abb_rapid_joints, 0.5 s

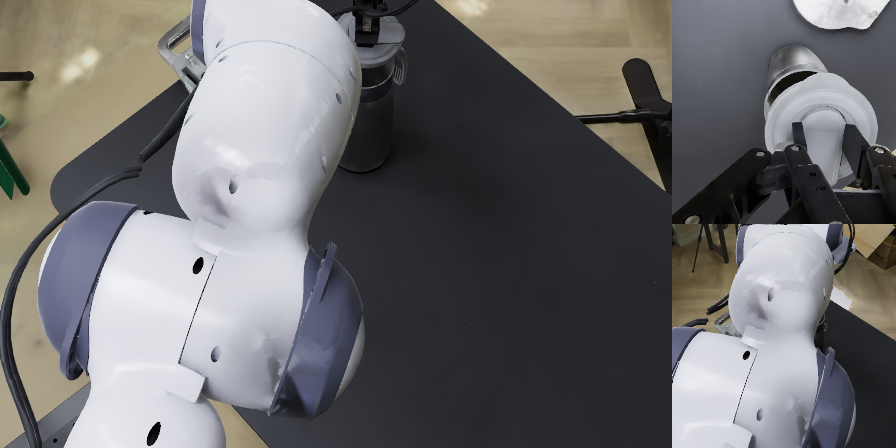R joints 22 41 14 -70 -9 110 78, 635 388 298, 0 1 -100, 68 74 0, 34. Camera 199 -67 1169, 25 29 -92, 76 -65 0
MoveAbsJ [21.7,41.2,14.3,-69.9,-9.0,110.2,77.5], vmax, fine, tool0;
g_MoveTo 34.1;

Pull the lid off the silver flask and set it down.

MoveAbsJ [17.8,27.4,14.9,-92.6,-6.7,119.2,76.3], vmax, fine, tool0;
g_MoveTo 0.0;
